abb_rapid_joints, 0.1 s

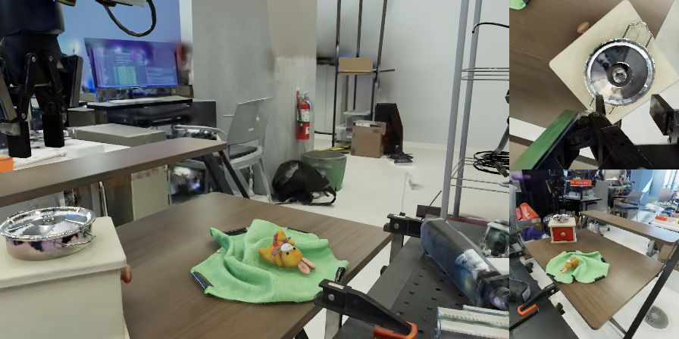R joints 21 32 5 -93 -6 127 8, 625 299 228, 3 -1 -100, -37 93 -2, 45. Camera 161 548 315, 56 -79 -24, -82 -58 0
MoveAbsJ [21.2,32.1,5.4,-93.3,-5.9,126.6,8.1], vmax, fine, tool0;
g_MoveTo 44.9;

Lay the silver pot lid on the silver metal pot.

MoveAbsJ [20.6,28.5,6.1,-95.5,-4.4,123.6,7.3], vmax, fine, tool0;
g_MoveTo 44.6;
